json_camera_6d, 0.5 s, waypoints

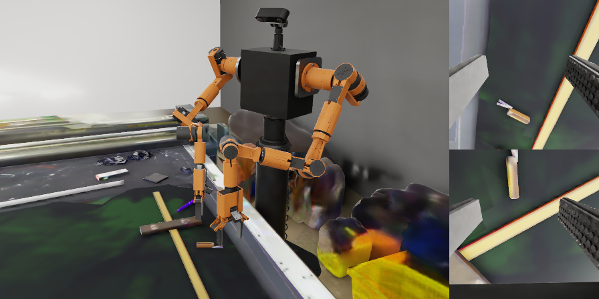R -98 263 1532, -1 100 4, -3 4 -100, 71. L 17 312 1352, -1 94 34, -83 19 -53, 72. Base. Camera 899, 0 -94 -34
{"right": {"position": [-0.098, 0.263, 1.532], "rotation": [0.999, 0.011, -0.033, -0.034, 0.035, -0.999], "gripper": 0.071}, "left": {"position": [0.017, 0.312, 1.352], "rotation": [0.561, 0.285, -0.777, -0.828, 0.186, -0.529], "gripper": 0.072}, "base": [0.000, 0.000, 0.000]}

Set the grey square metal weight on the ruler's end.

{"right": {"position": [-0.098, 0.263, 1.533], "rotation": [0.999, 0.015, -0.035, -0.035, 0.041, -0.999], "gripper": 0.073}, "left": {"position": [0.017, 0.312, 1.352], "rotation": [0.563, 0.282, -0.777, -0.826, 0.193, -0.529], "gripper": 0.073}, "base": [0.000, -0.006, -0.049]}
